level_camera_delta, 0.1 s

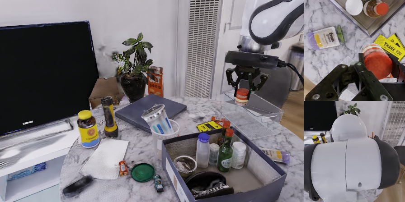R 325 332 686, 1 100 4, -84 -1 54, 42. Camera 596, -1 45 89, 100 3 0

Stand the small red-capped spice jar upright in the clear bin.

R539508577496535501484
